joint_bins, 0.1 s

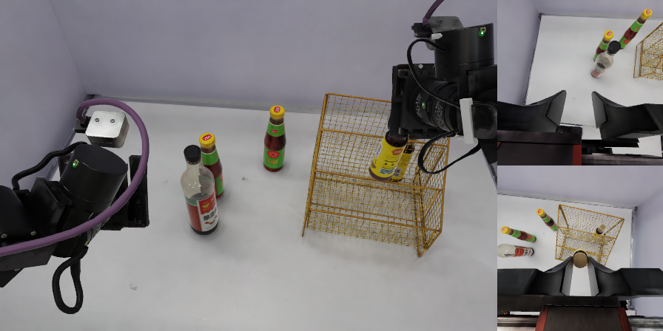R joints 20 86 108 -59 12 8, 363 -200 349, 80 8 -59, 11 -99 2, 29. L joints -43 53 70 -61 -38 -29, 222 229 281, 84 7 -55, 7 -100 -2, 54. Camera -107 -1 777, 64 7 -77, 10 -100 0

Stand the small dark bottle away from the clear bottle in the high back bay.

126 130 130 127 126 127 0 128 128 128 128 128 128 164
